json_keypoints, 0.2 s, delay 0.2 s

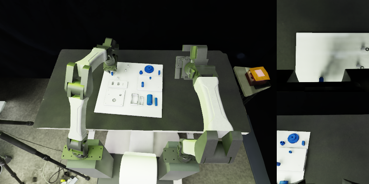R 334 -249 218, 72 -1 -69, -1 -100 1, 73. L 486 155 33, 40 0 -92, -4 -100 -2, 26. Camera -172 -42 878, 52 3 -85, 3 -100 -1
{"right": {"points": [247.0, -247.8, 300.5, 334.1, -202.2, 217.3, 333.5, -295.6, 218.0]}, "left": {"points": [437.7, 154.8, 142.9, 485.0, 131.8, 32.7, 487.1, 177.7, 33.5]}}

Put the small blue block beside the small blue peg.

{"right": {"points": [247.1, -247.8, 300.6, 334.0, -202.2, 217.2, 333.5, -295.6, 217.9]}, "left": {"points": [438.4, 160.6, 143.3, 484.7, 134.3, 33.2, 487.9, 180.9, 33.3]}}
